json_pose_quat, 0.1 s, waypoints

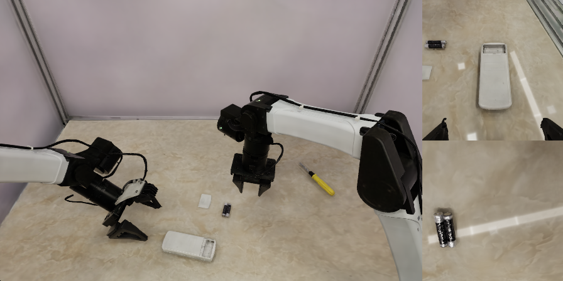R 300 -103 102, -1 0 -100, -22 -97 0, 40. L 219 146 87, -16 -77 -62, -98 20 1, 84. Camera -174 -3 670, 76 0 -65, 0 -100 0
{"right": {"position": [0.300, -0.103, 0.102], "rotation": [0.002, -0.994, 0.112, 0.004], "gripper": 0.040}, "left": {"position": [0.219, 0.146, 0.087], "rotation": [0.340, 0.569, -0.697, 0.274], "gripper": 0.084}}

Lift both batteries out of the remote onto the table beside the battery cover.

{"done": true}
